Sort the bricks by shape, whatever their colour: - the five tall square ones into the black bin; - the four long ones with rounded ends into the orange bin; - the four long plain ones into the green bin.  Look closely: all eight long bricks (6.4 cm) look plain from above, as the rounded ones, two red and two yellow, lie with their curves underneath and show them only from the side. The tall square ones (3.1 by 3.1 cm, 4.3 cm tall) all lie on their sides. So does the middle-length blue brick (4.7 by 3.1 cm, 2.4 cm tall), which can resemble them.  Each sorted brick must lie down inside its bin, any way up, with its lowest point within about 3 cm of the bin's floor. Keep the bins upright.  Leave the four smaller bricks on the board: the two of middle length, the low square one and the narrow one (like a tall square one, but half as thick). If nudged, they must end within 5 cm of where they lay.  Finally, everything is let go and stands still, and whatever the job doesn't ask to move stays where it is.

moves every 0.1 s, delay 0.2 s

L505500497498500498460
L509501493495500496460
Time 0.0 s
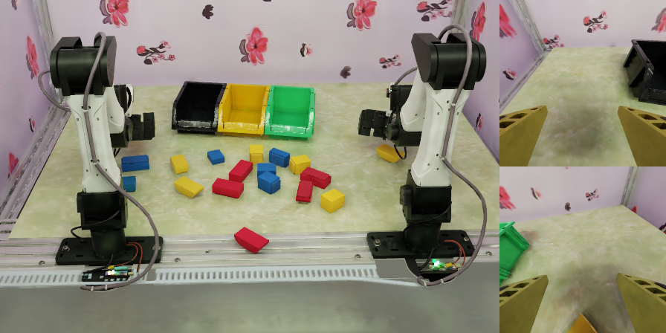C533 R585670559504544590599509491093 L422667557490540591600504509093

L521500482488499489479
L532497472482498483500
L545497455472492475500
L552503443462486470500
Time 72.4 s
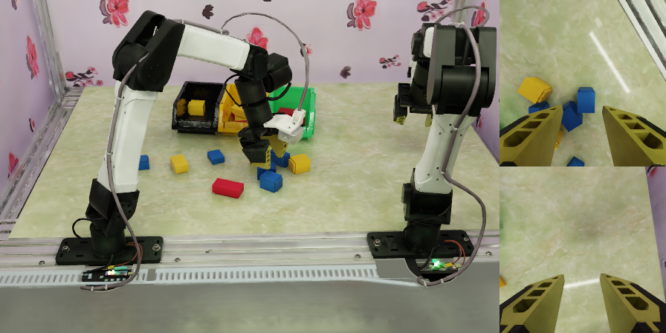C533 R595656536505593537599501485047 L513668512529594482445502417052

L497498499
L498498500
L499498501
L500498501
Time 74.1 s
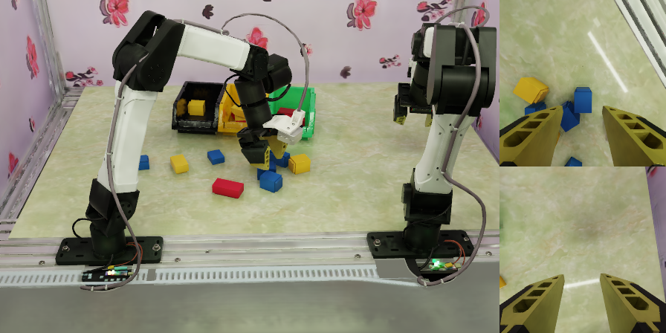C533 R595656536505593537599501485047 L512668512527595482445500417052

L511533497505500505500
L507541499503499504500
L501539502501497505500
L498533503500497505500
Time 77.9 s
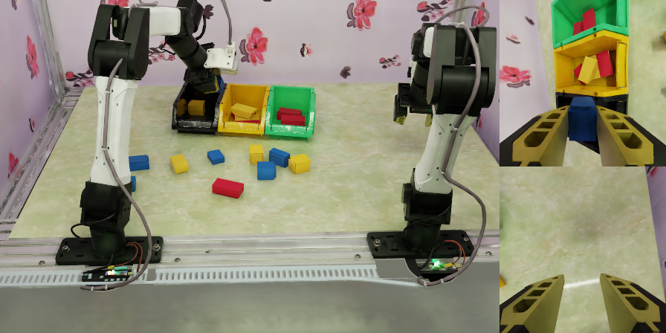C533 R595656536505593537599501485047 L476651583542579544489553416031

L503504520507504497490
L504500512505504497490
L505494508505504497490
L505491507505504497490
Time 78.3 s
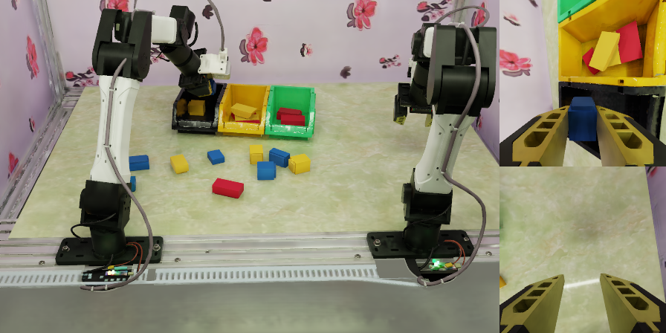C533 R595656536505593537599501485047 L474658589541578547491554416031

L505491506505504497490
L505491506505504497490
L505492506505504497490
L504492505505504497490
L504493504504504497490
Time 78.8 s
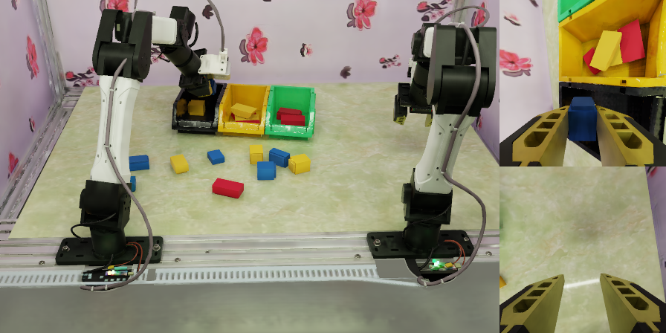C533 R595656536505593537599501485047 L474657590542577548491556418031

L503495503502503498490
L500497502
L498498502
L498498502
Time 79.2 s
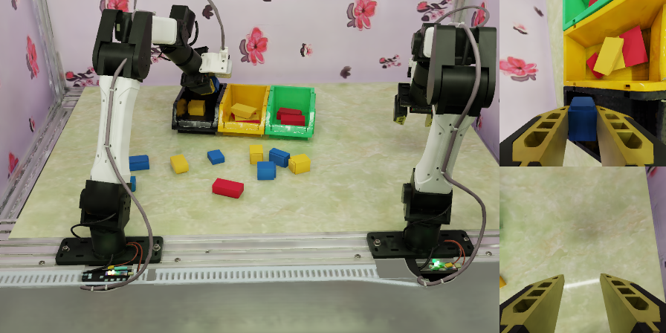C533 R595656536505593537599501485047 L476656590546575548489558419031

L498499502
L499498502
L500498501
L500497501
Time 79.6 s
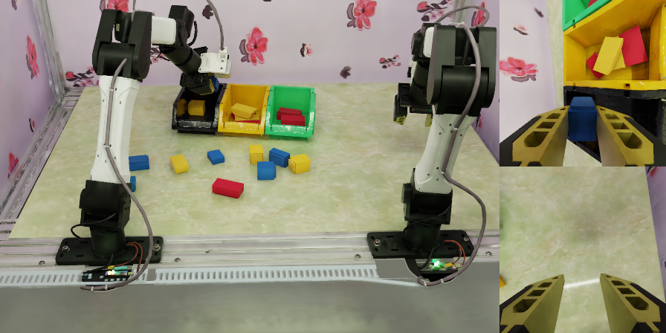C533 R595656536505593537599501485047 L475656590546575548489558419031

L500496501
L500496501
L500497501
hold
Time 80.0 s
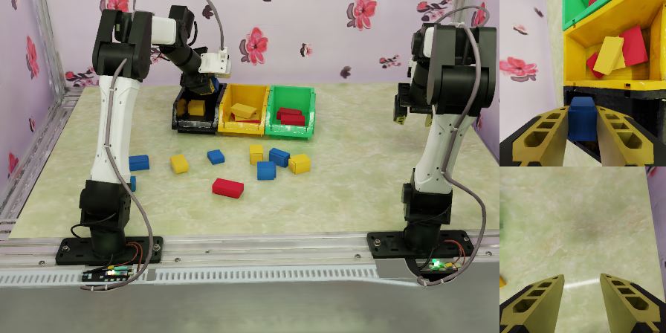C533 R595656536505593537599501485047 L475656591546575548489558419031

hold
L499502499
L499502499
L499502498
L499502499
L499502499
L498495506502498502490
L497489513504496503490
L500488526508495504490
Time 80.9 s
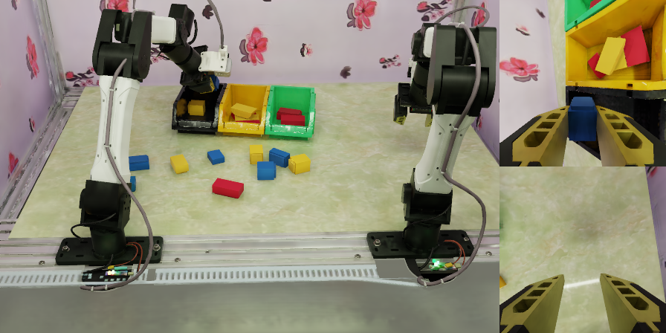C533 R595656536505593537599501485047 L475655591546575548489558420031

L503491535512494504490
L504513527510495503490
L502531518509495502490
L502542509506497501490
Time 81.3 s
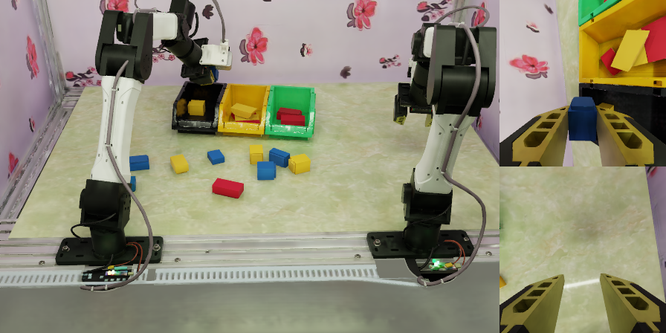C533 R595656536505593537599501485047 L474654599542572556490565424031

L503549504503498501490
L503545503502498501490
L503540501501498501490
L503527500
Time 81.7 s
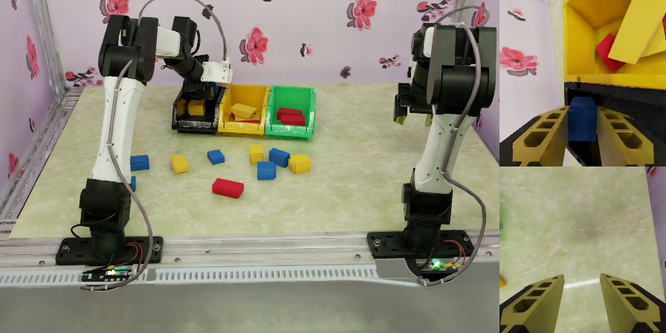C533 R595656536505593537599501485047 L474668599540573556490564424031

L502525496499498501490
L502525494497498502490
L501525492496498502490
L501525492496498502490
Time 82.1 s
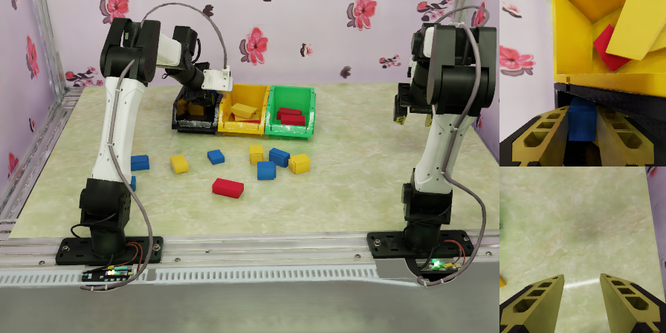C533 R595656536505593537599501485047 L474669601541570559491567427031

L501525491495498502490
L501525491495498502490
L501525491495498502490
L501525490495498502514
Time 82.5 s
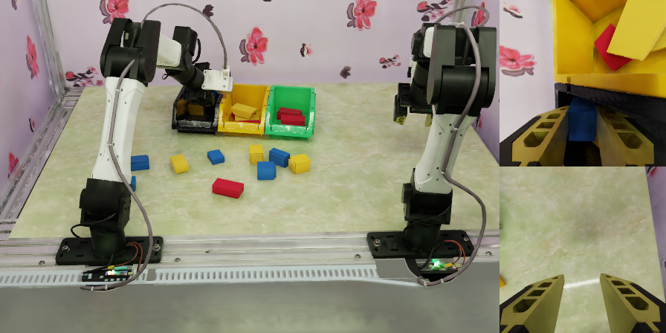C533 R595656536505593537599501485047 L475669601541569560491569428031

L500524489493498502511
L499501491495499501507
L499464498501499500500
L495445497501499499500
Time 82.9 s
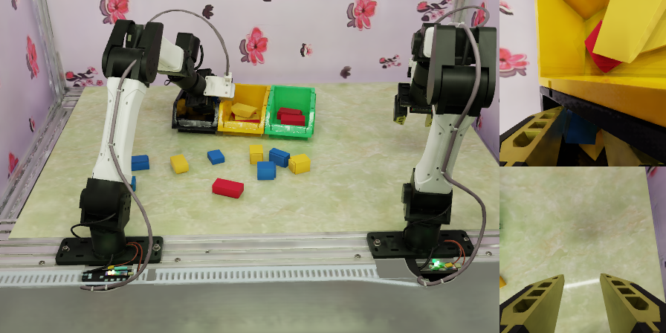C533 R595656536505593537599501485047 L476675599540572557490566425042

L496430496502499500500
L495413498504499499500
L497399500506499498500
L501403491505498495500
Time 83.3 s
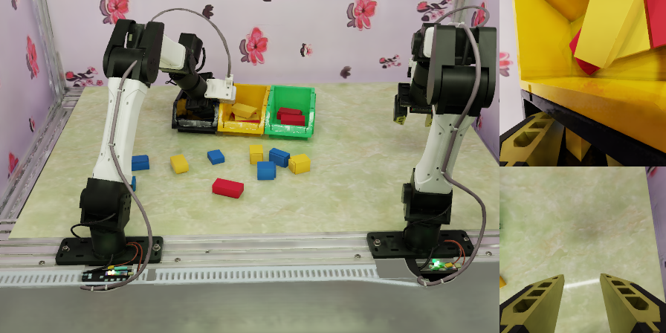C533 R595656536505593537599501485047 L475671595537578550490557418042

L506415478501497493500
L513443449489494493522
L521462428479493492522
L529476413472491494512
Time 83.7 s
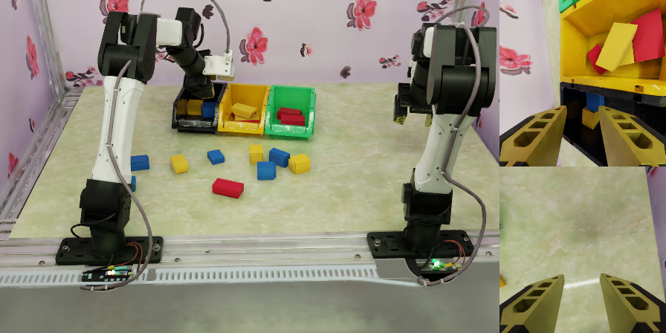C533 R595656536505593537599501485047 L475658590537580547494553415051

L531486408467489496500
L532491415469489498500
L531493421472489500500
L530497432479493500500
